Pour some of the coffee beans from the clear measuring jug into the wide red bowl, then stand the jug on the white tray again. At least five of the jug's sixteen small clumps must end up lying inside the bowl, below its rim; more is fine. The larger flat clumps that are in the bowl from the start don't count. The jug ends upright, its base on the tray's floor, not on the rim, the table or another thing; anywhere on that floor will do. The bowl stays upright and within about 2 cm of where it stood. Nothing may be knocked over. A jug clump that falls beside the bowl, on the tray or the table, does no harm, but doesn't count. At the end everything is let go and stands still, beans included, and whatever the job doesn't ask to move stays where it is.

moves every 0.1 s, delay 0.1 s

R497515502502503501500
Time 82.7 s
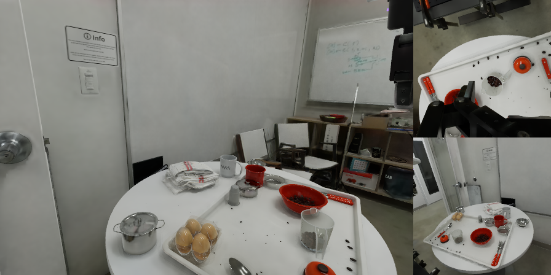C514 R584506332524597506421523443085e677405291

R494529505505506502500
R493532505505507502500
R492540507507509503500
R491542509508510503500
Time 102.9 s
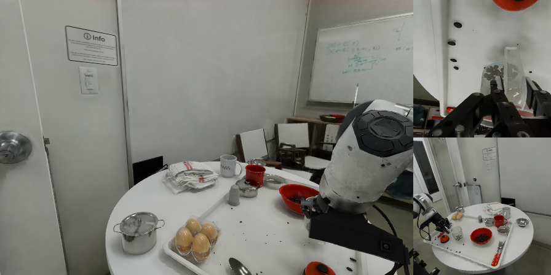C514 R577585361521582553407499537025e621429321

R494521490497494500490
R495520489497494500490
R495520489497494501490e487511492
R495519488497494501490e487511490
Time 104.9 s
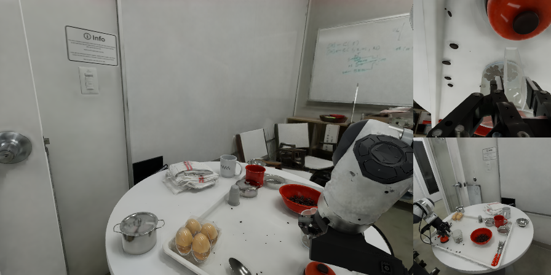C514 R576594359517584552405500532029e615435318

R502500500500500500529
R501499500500501500520
R501499501500501500512
R501498501
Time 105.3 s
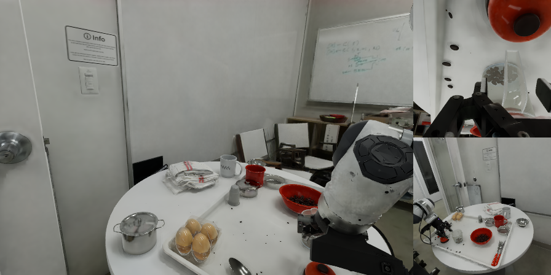C514 R576594359517584551405500532060e614436318

hold
hold
hold
hold
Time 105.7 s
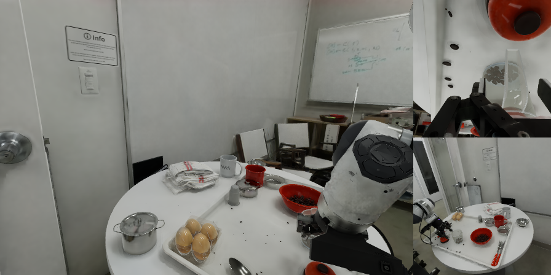C514 R576594359518584551405500532062e615436318

R500498499
R500498498
R500498498
R498489493500500500524
R497480489500500500524
R496465486500500500521
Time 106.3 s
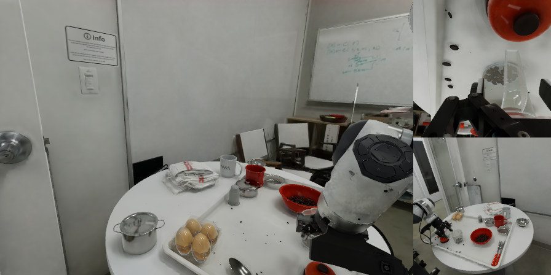C514 R575594358517584551405500532069e615435318

R498453484501500499513
R501440487
R504432489
R507447493
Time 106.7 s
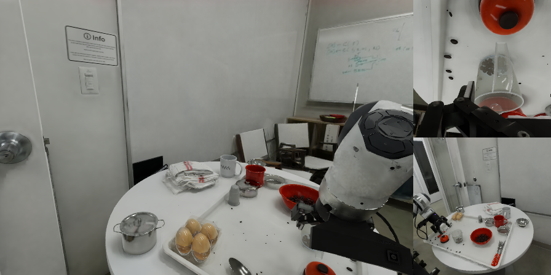C514 R572583354517584551405499533086e621428316

R509466496
R511484498
R510495499
R508500500
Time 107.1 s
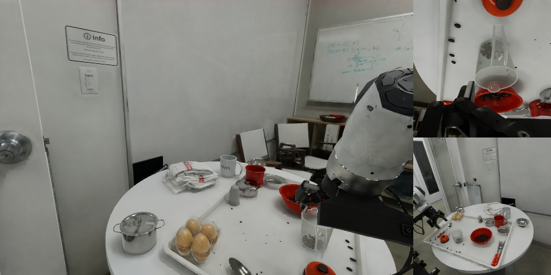C514 R572572353516584552405498532086e629421314

R506499500
R503499500
R501498500
hold
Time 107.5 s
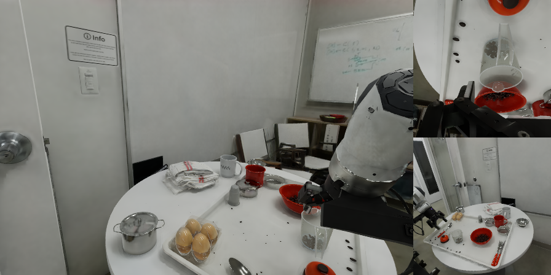C514 R574572353518584551405500532086e629421314

hold
hold
hold
hold
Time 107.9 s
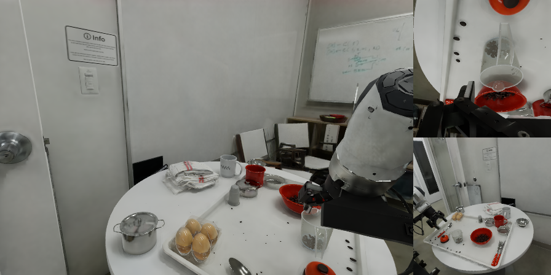C514 R574572353518584552405500532086e629421314

hold
hold
hold
hold
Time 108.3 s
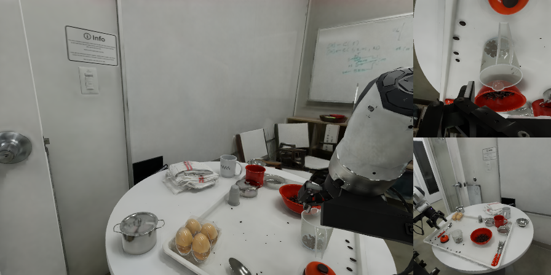C514 R574572353518584552405500532086e629421314

hold
hold
hold
hold
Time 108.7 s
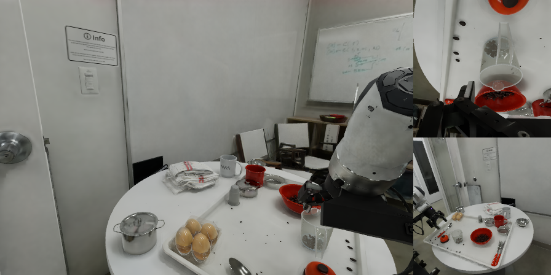C514 R574572353518584552405500532086e629421314

hold
hold
hold
hold
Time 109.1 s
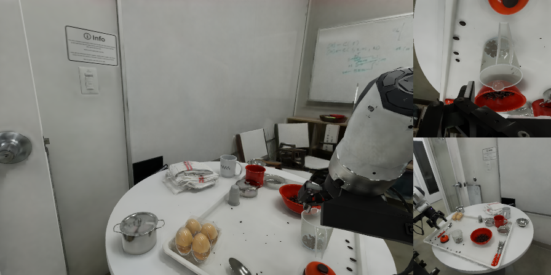C514 R574572353518584552405500532086e629421314

done
